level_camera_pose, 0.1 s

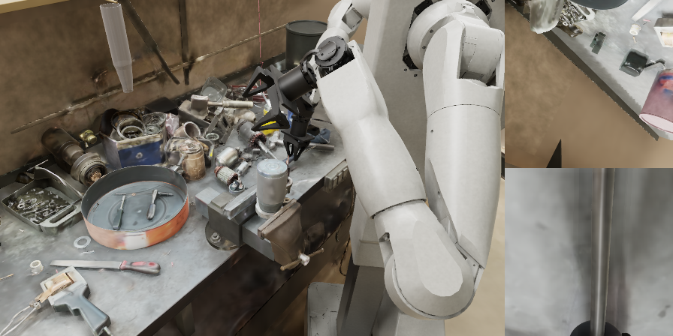R 147 791 1159, -14 98 -15, 69 -2 -72, 22. L 0 403 771, -79 61 12, 21 44 -87, 89. Camera 833, 0 59 81, 100 0 0
R537698540486598485569498428022 L500601443421561512521544413089

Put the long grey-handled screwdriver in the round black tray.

R534689540484598484567499426000
